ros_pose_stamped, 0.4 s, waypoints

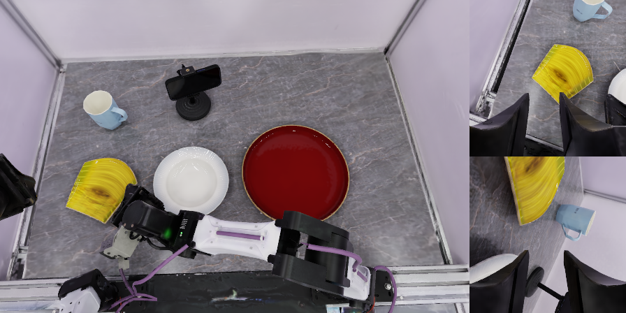R 231 224 113, 44 73 -53, 30 43 85, 40. L 202 381 305, 76 29 -59, 35 -94 -1, 33. Camera 11 -26 848, 39 0 -92, -3 -100 -1
right_pose: {position: {x: 0.2310, y: 0.2244, z: 0.1134}, orientation: {x: 0.250, y: 0.837, z: 0.472, w: 0.120}}
right_gripper: {position: 0.0400}
left_pose: {position: {x: 0.2019, y: 0.3814, z: 0.3053}, orientation: {x: -0.876, y: -0.158, z: -0.448, w: 0.084}}
left_gripper: {position: 0.0329}

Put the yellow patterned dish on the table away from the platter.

right_pose: {position: {x: 0.2429, y: 0.1611, z: 0.1474}, orientation: {x: 0.253, y: 0.856, z: 0.431, w: 0.132}}
right_gripper: {position: 0.0406}
left_pose: {position: {x: 0.2024, y: 0.3811, z: 0.3046}, orientation: {x: -0.876, y: -0.158, z: -0.447, w: 0.084}}
left_gripper: {position: 0.0324}
